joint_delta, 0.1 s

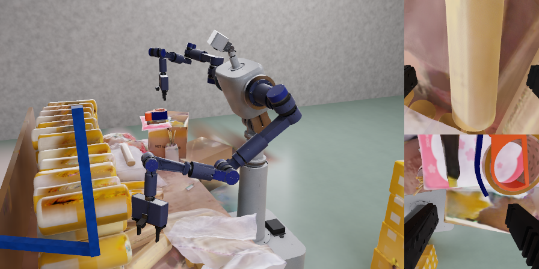R joints 31 10 11 -119 101 106 48, 359 -524 414, -1 0 -100, -13 -99 0, 50. L joints 14 90 -86 -54 3 101 -42, 681 505 139, 12 11 -99, 64 -77 0, 82. Base. Head -11 60. Camera 864 1667 975, -31 -89 -34, -94 33 0

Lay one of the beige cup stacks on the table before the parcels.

R500500500500500500500501 L500500500504500492500500 B500500500
